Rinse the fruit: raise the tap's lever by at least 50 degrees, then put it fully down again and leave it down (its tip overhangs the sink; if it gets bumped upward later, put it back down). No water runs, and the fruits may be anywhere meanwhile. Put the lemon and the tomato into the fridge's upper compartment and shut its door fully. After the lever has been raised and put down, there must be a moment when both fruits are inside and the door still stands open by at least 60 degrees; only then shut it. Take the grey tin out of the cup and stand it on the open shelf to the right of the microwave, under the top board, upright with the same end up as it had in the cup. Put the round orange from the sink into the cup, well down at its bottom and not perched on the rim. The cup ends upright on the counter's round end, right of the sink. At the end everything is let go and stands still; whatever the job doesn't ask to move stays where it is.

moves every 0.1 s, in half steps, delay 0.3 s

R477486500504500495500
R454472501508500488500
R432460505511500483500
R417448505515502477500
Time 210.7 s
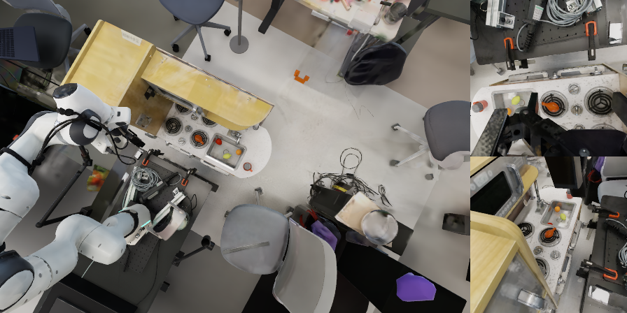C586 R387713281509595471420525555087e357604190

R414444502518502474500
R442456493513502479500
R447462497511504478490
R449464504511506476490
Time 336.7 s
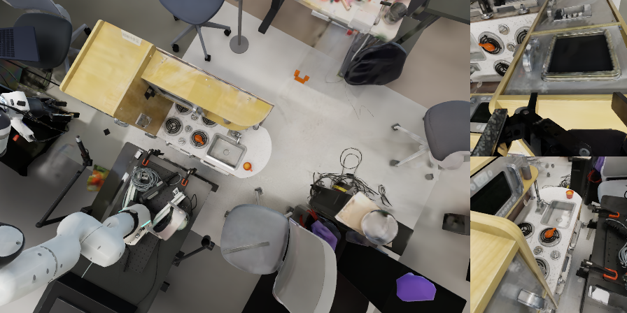C586 R323703316536590523422516560087e350606199

R497500503
R497500503
hold
hold
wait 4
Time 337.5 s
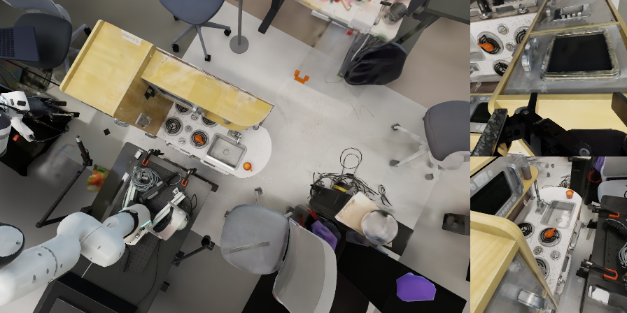C586 R322703317536590523422516560087e350606199

hold
hold
hold
hold
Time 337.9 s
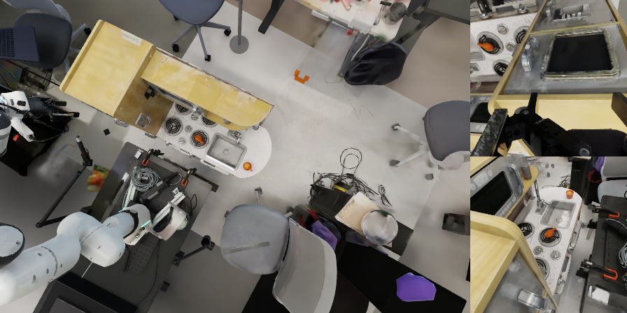C586 R322703317536591523422516560087e350606199

hold
hold
hold
hold
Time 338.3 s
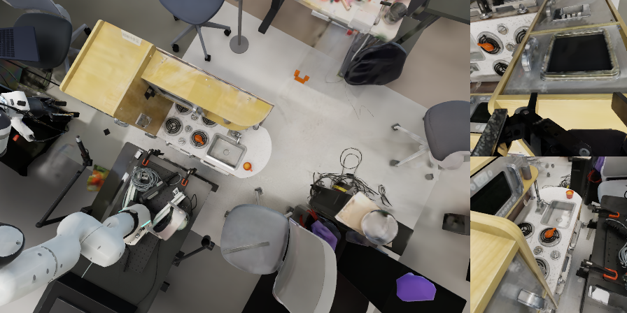C586 R322703317536591523422516560087e350606199

done
